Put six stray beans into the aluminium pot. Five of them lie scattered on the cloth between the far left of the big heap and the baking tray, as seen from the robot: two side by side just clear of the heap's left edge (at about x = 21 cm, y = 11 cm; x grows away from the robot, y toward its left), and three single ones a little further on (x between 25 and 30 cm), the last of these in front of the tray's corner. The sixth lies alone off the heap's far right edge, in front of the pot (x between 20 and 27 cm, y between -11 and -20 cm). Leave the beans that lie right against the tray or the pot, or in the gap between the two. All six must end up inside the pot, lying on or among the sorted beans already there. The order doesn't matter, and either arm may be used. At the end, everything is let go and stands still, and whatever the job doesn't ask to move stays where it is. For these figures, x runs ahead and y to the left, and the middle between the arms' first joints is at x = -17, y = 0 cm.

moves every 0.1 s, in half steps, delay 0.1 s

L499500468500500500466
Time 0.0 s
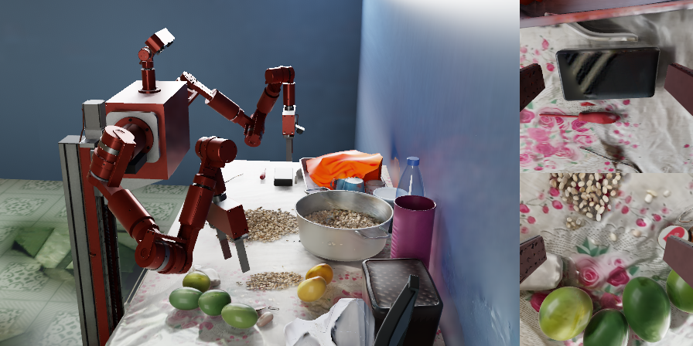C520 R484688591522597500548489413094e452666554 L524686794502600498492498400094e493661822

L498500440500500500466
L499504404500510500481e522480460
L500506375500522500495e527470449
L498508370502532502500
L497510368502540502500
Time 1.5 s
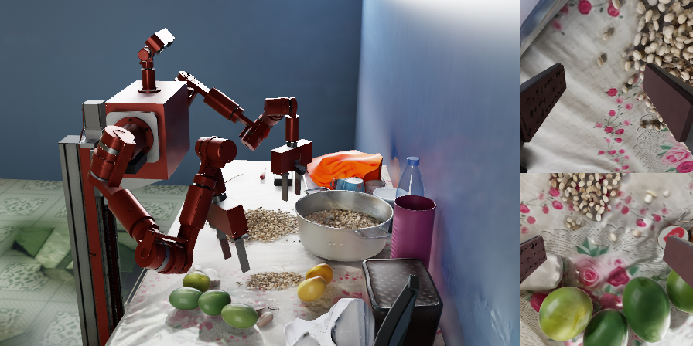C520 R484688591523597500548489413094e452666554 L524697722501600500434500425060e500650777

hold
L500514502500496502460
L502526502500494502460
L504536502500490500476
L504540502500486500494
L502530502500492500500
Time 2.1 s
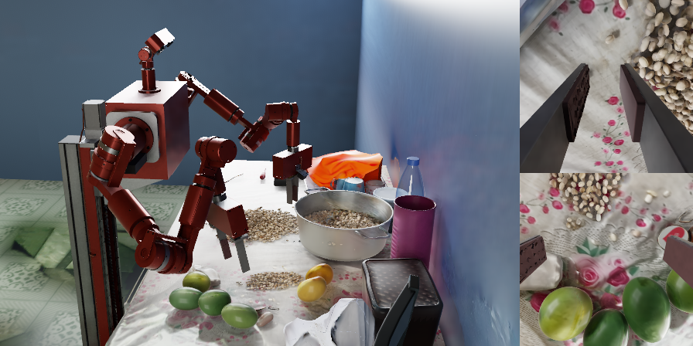C520 R484688591523597500548489413094e452666554 L524702722500600499439500421022e499652778

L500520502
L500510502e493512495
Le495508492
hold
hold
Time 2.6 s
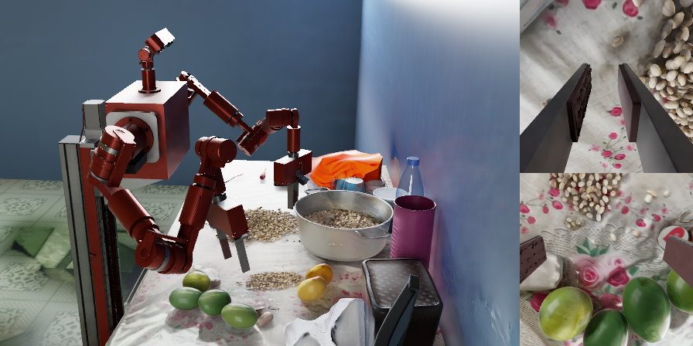C520 R484688591523597500548489413094e452666554 L525706723501600500441500419020e498656779

hold
L501494514500502500500
L503488528500506500500
L505488548502524500500
L506488558502542500500
L505498554500540500500
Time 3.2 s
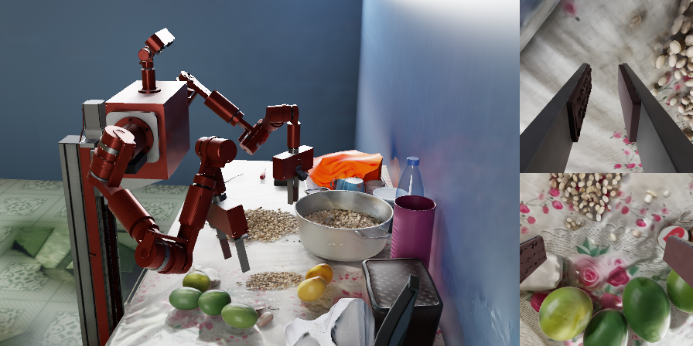C520 R484688591523597500548489413094e452666554 L525704730501600500430501428020e499656784

L505508548500534500500
L503514530500518500500e492522519
L502514516e488526503
L499508506
L500502502
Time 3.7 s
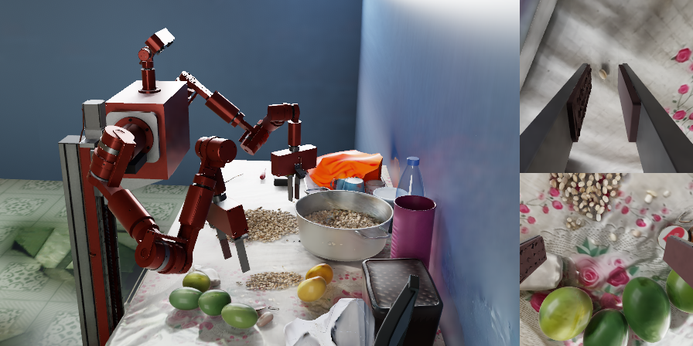C520 R484688591523597500548489413094e452666554 L526706739501600500418501443020e499659792

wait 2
L500502502
L502504502
L502504500
L500504502
L500504502
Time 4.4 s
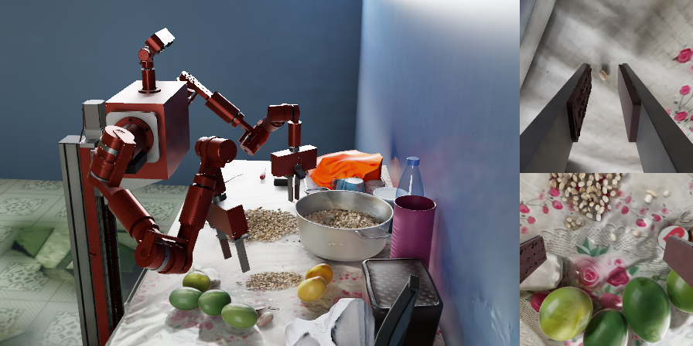C520 R484688591523597500548489413094e452666554 L526706739501600500418501443020e499660792

L500506502e493512491
L500506500e493512491
L500506498
L500504500
L500504500
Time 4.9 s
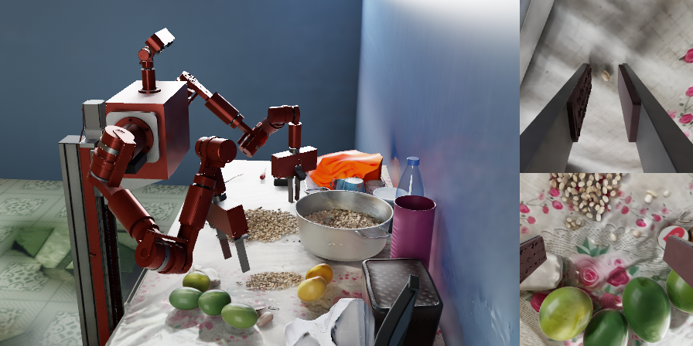C520 R484688591523597500548489413094e452666554 L526708739501600500418501443020e498661791

L500506500
L500506500
L500506502
L500504502
L500504500
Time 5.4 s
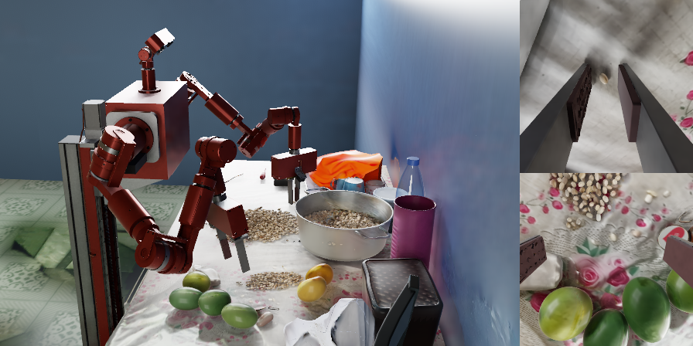C520 R484688591523597500548489413094e452666554 L526709739501600500418500443020e497662791

L500506500e495510492
L500500500
L500500500
hold
hold
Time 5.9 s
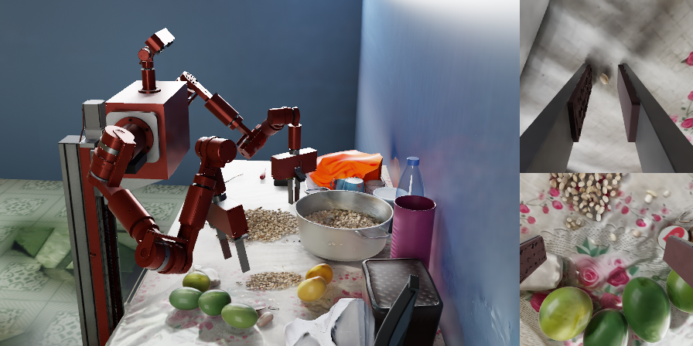C520 R484688591523597500548489413094e452666554 L526709739501600500418500443019e497663790

L500502500500500500480
L500502500500500500480
L500502502500500500495
L500502504500500500495
L500500500500500500495
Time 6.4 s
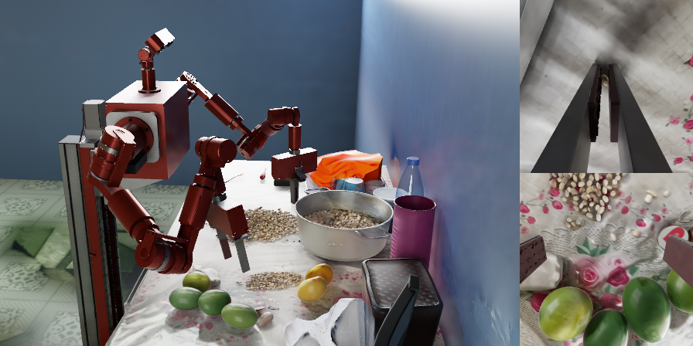C520 R484688591523597500548489413094e452666554 L527709739502600500418501443005e497662790

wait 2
L505472489
L510444477
L520414456491504489495
L528392439482508478496
L537392426480510476495
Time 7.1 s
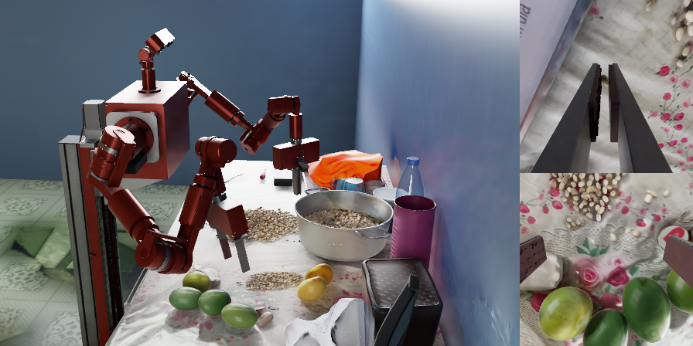C520 R484688591523597500548489413094e452666554 L530695732507600496416503445005e499655785

L538400416480510476496
L541418406480510476495
L546430397480510476496
L551456387477510474496e499468466
L555480380477510474496e495484466
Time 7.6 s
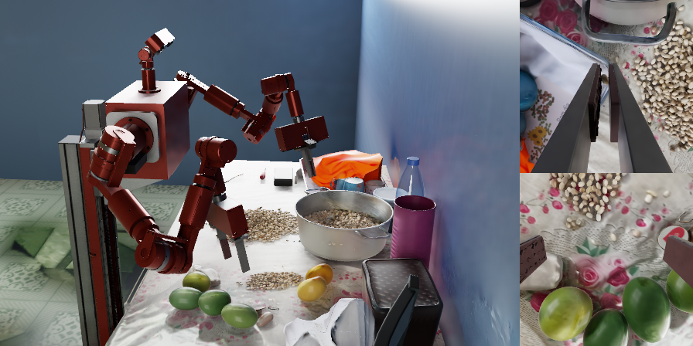C520 R484688591523597500548489413094e452666554 L541673707527593474413512451005e501644776

L552522389484508479496
L546554393486506483495
L531574423493504491496
L519580450
L511560473
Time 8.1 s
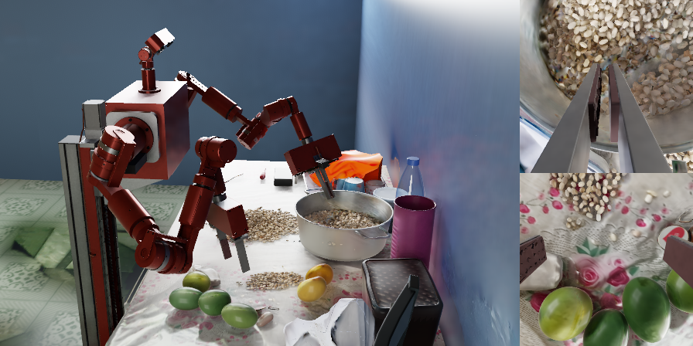C520 R484688591523597500548489413094e452666554 L553683681539584462413519455005e498646767

L505540485
L501520494498500500514
L500506500500500502513
L500502502500500500505
hold
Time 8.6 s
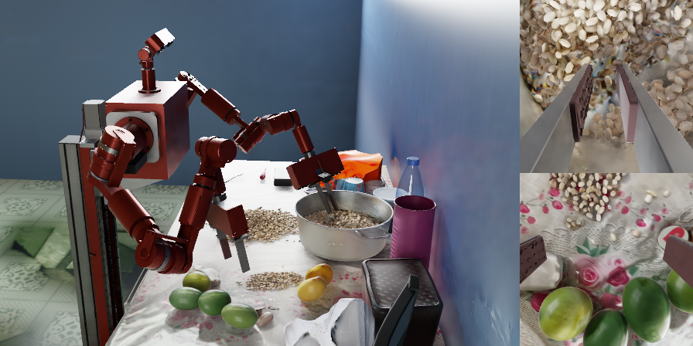C520 R484688591523597500548489413094e452666554 L554691679538584462413519455018e496649765

hold
hold
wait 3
L495472509
L490442517
L472420545509504507500
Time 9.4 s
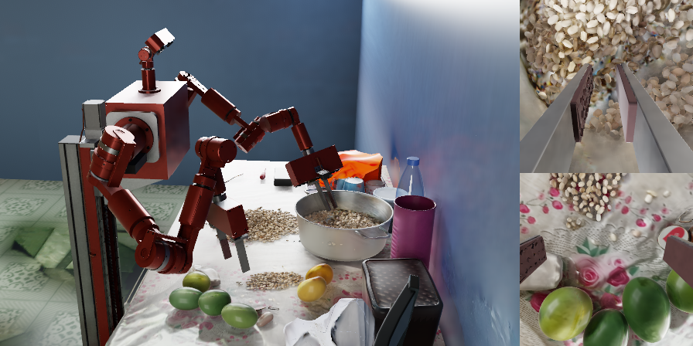C520 R484688591523597500548489413094e452666554 L553687680539584461413520455017e497648766

L455414571519510514500
L442440590524514518500
L435472601528516521500
L437518598528516521500
L441554592528516521500
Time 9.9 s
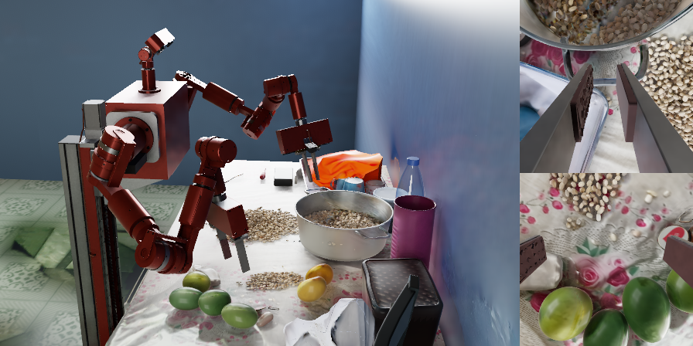C520 R484688591523597500548489413094e452666554 L539674701521595476406513468017e501638771

L453594575530516523500
L465610556530516521500
L477604532522512516500
L486594517513508513500
L493566507507504507500
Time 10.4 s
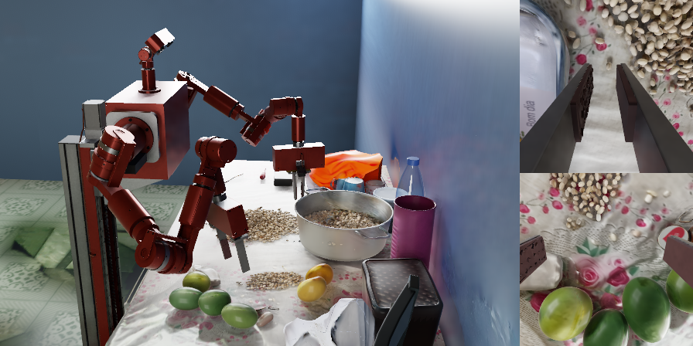C520 R484688591523597500548489413094e452666554 L529698717502600498402502483017e500645774

L496544502e487534493
L500520500e489526495
L498506500
hold
hold
